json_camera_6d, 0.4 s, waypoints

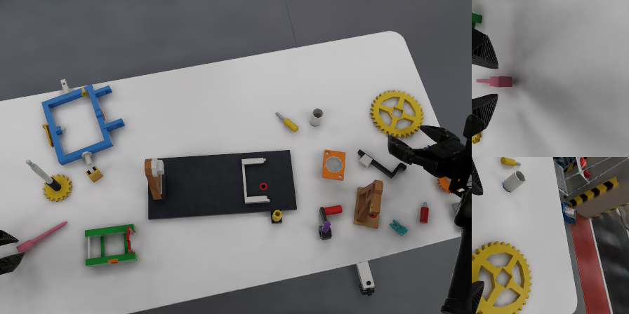R 381 -66 1124, -46 -49 74, 89 -23 39, 96. L -482 201 1069, 52 -6 85, -57 -76 30, 33. Camera 1099, 0 -37 -93
{"right": {"position": [0.381, -0.066, 1.124], "rotation": [0.022, -0.838, -0.545, 0.890, -0.232, 0.392], "gripper": 0.096}, "left": {"position": [-0.482, 0.201, 1.069], "rotation": [-0.637, 0.642, 0.428, -0.572, -0.765, 0.296], "gripper": 0.033}}

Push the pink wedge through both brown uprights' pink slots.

{"right": {"position": [0.381, -0.066, 1.124], "rotation": [0.022, -0.838, -0.545, 0.890, -0.232, 0.392], "gripper": 0.096}, "left": {"position": [-0.473, 0.200, 1.085], "rotation": [-0.638, 0.641, 0.427, -0.571, -0.766, 0.296], "gripper": 0.034}}
